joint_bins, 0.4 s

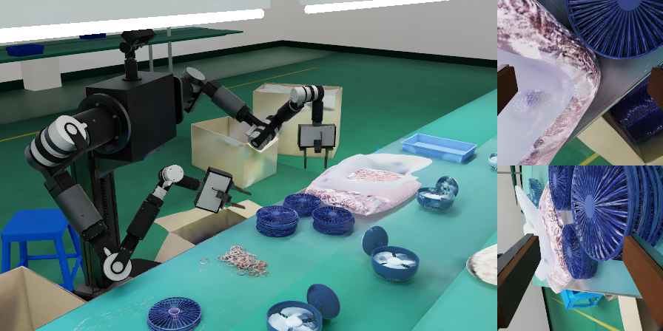R joints 128 -86 -136 -116 9 75 116, 439 -27 130, 76 52 -40, -33 -23 -92, 47. L joints -147 -92 126 -78 -35 124 24, 616 306 169, 1 0 -100, -93 -37 -1, 73. Camera 1029 -1616 879, -32 88 -34, 94 34 0

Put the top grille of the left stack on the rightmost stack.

128 128 130 125 129 132 127 173 128 128 128 128 128 128 128 254
